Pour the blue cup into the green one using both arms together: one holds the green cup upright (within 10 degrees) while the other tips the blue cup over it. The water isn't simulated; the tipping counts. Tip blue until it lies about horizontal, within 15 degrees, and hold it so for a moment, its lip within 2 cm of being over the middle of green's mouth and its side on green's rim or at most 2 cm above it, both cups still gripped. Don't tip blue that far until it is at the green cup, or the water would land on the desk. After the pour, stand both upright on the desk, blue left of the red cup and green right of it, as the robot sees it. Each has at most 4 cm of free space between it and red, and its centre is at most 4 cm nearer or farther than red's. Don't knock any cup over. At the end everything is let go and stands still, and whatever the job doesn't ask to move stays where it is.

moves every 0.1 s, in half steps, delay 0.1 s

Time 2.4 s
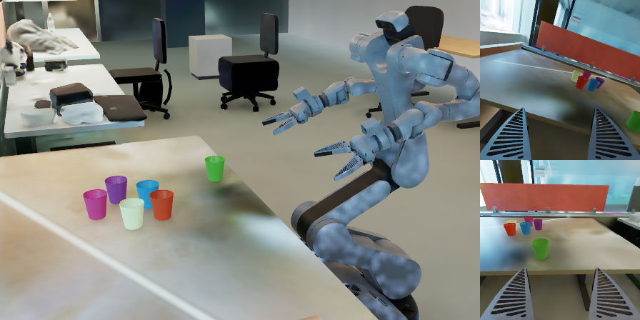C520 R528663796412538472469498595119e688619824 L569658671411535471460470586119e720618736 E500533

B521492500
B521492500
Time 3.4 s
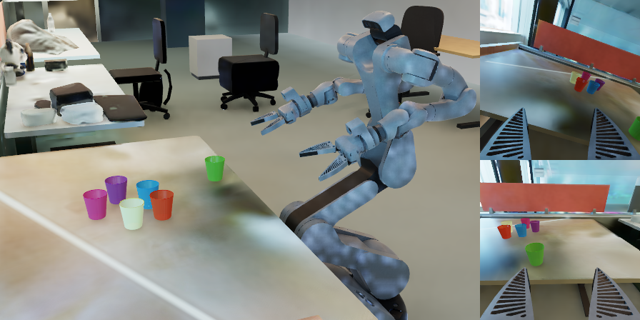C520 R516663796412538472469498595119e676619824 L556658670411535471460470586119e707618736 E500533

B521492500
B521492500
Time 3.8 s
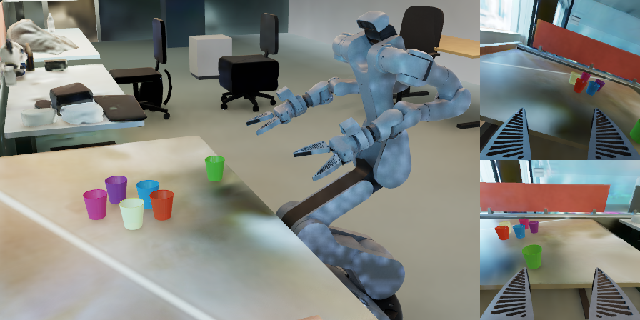C520 R511663796412538472469498595119e671619824 L551658670411535471460470586119e702618736 E500533

B522492500
B521492500
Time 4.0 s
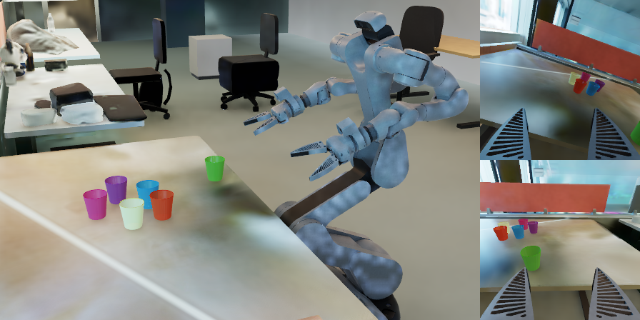C520 R508663796412538472469498595119e669619824 L549658670411535471460470586119e700618736 E500533

B522492500
B521492500
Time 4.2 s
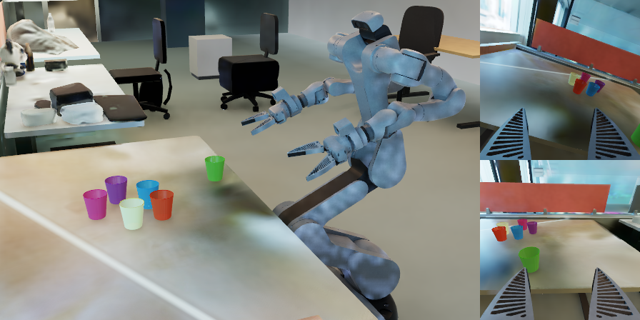C520 R505663796412538472469498595119e665619824 L546658670411535471460470586119e697618736 E500533

B521492500
B521492500
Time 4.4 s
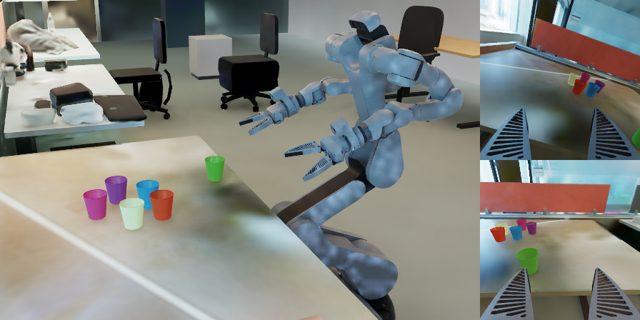C520 R503663795412538472469498595119e663619824 L543658670411535471460470586119e694618736 E500533

B521492500
B521492500
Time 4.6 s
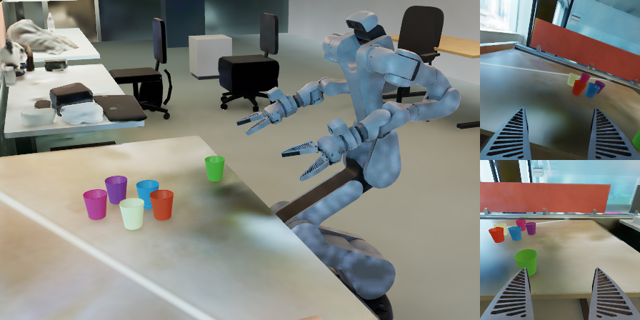C520 R500663795412538472469498595119e660619824 L541658670411535471460470586119e692618735 E500533

B521492500
B521492500
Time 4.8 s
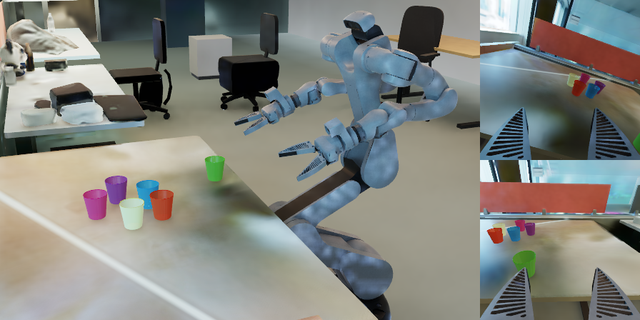C520 R498663795412538472469498595119e658619824 L538658670411535471460470586119e689618735 E500533

B521492500
B521492500
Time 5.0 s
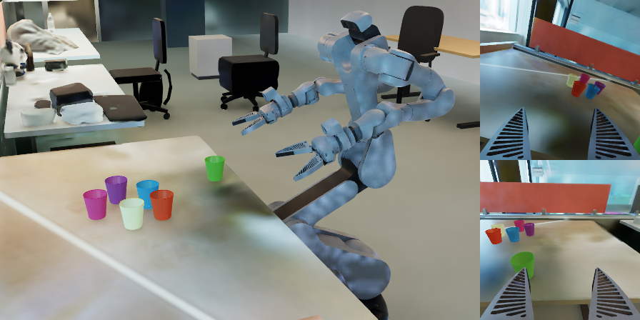C520 R496663795412538472469498595119e656619824 L536658670411535471460470586119e688618735 E500533

B521492500
B521492500
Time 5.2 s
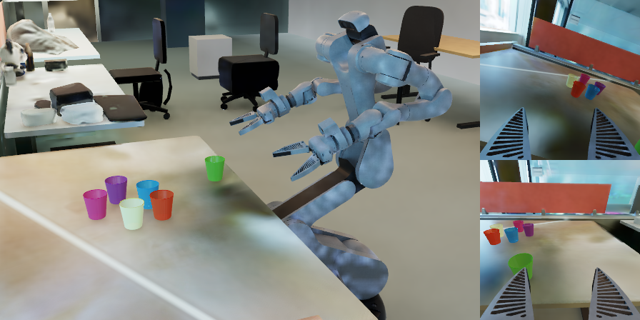C520 R493663795412538472469498595119e653619824 L533658670411535471460470586119e684618735 E500533

B521492500
B521493500
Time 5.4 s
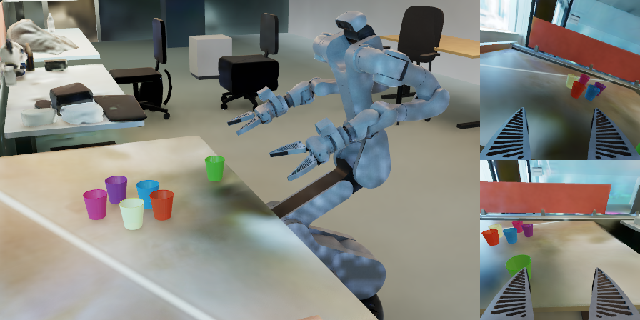C520 R490663795412538472469498595119e651619824 L531658670411535471460470586119e682618735 E500533

B521493500
B521492500
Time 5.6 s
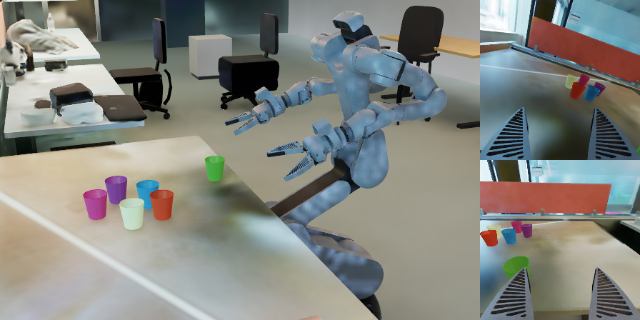C520 R488663795412538472469498595119e649619824 L529658670411535471460470586119e680618735 E500533

B521492500
B521492500
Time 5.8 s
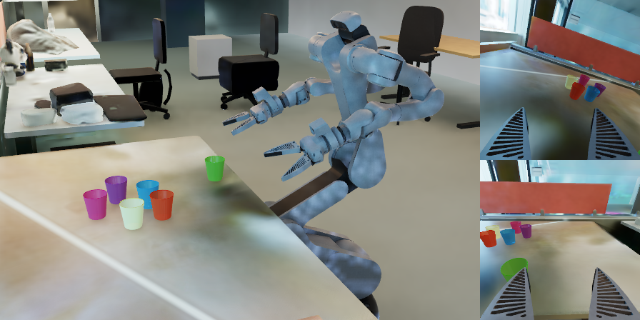C520 R486663795412538472469498595119e646619823 L527658670411535471460470586119e678618735 E500533

B517493500
B512495500
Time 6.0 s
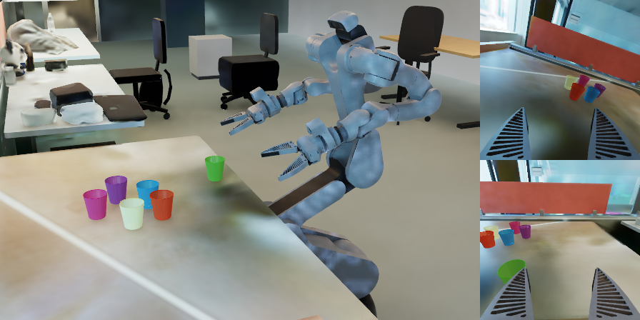C520 R484663795412538472469498595119e644619823 L524658670411535471460470586119e675618735 E500533

B507496500
hold
